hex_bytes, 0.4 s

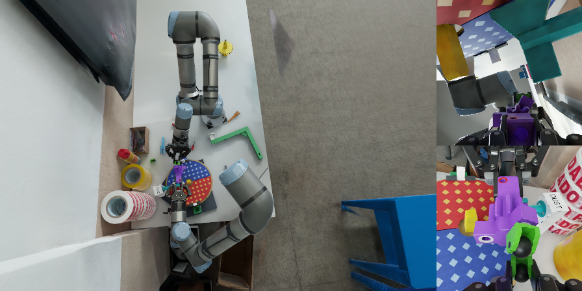R -225 1229 251, -22 73 -65, -95 -31 -1, 22. L -208 1221 150, -8 17 98, -95 -31 -2, 27. Camera 1429, 0 96 26, 100 0 0

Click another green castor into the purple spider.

8167FF822800800800FFF800800800800800800FFA
